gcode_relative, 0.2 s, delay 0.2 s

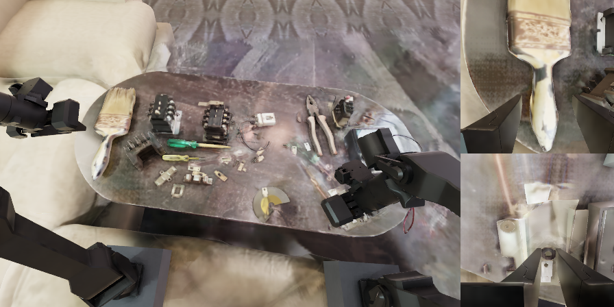R 193 -247 22, -2 -1 -100, 40 -92 0, 10. L 326 455 111, 27 -29 -92, 2 -95 31, 45. Camera 51 45 590, 43 3 -90, 6 -100 0

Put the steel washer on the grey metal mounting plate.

T1 G91 G1 X-0.4 Y0.0 Z-1.5 A0.0 B0.0 C0.0 S0.0
T2 G91 G1 X0.0 Y0.0 Z0.0 A0.0 B0.0 C0.0 S44.5
